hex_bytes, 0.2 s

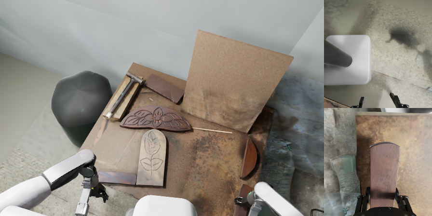R 419 1226 148, 0 100 -1, -92 0 40, 52. L -275 1180 163, -2 93 -37, -100 0 6, 70. Camera 1292, 2 88 48, 100 -2 0

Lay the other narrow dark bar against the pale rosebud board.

811A557FD7FF7EEA9077E800800800800800800000
